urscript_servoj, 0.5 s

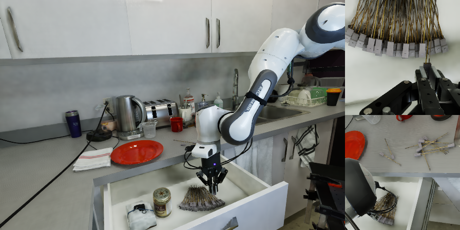R joints -15 37 27 -117 -18 145 -105, 547 141 -90, -10 9 -99, -78 -63 2, 11. Camera 368 707 383, 51 -83 -24, -86 -51 -7
servoj([-0.2670, 0.6412, 0.4733, -2.0485, -0.3122, 2.5314, -1.8412])
rq_move(224)

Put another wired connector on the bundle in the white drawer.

servoj([-0.2140, 0.7570, 0.4122, -1.9837, -0.3525, 2.6084, -1.7897])
rq_move(255)
